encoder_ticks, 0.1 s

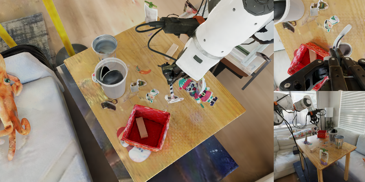R joints 16 26 5 -63 -20 93 -36, 689 160 202, 17 -25 -95, -83 49 -28, 7. Camera 985 340 775, -30 -35 -89, -75 66 -1
2233,2343,2103,1327,1824,3107,1640,7

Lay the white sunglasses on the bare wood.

2224,2279,2114,1167,1813,3170,1582,0
